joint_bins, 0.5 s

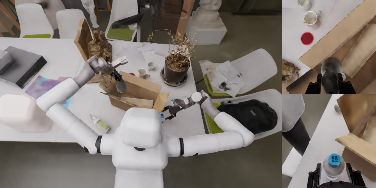R joints 113 81 -130 -110 49 -8 70, 264 -178 208, -24 75 -62, 96 30 -2, 55. L joints -127 48 120 -94 -71 51 -40, 509 170 322, 31 -35 -88, -88 -46 -13, 36. Camera -140 2 1215, 49 0 -87, 3 -100 1

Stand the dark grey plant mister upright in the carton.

128 128 128 128 128 128 128 205 143 131 132 127 130 116 140 0
